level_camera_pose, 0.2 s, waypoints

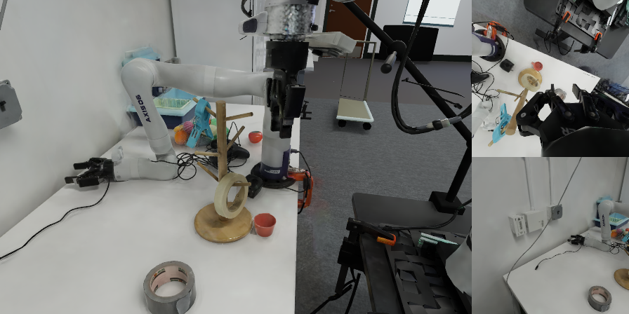R 88 234 544, -2 99 -15, 19 -14 -97, 48. Camera 561, 0 48 88, 100 0 0
R522558386498599485519486403048

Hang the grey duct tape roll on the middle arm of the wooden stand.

R516563378503600492506492400048
